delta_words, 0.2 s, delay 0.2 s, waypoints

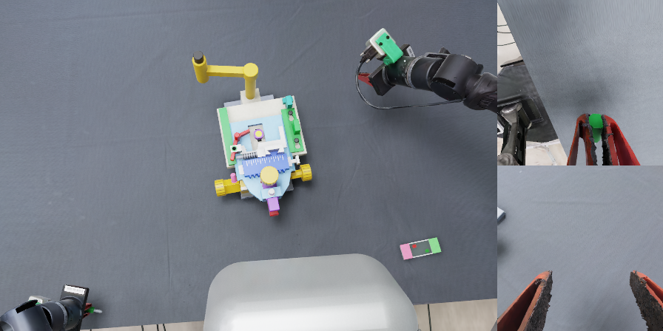R 271 867 456, -39 77 51, 74 -7 67, 55. L -349 993 -56, 7 100 6, 17 -7 98, 11. Camera 1035, 0 97 26, 100 0 0

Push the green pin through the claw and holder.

R right 0 tipaway 0 open 1 L right 19 down 4 away 77 tipaway 13 cw 9 tipright 3 close 11
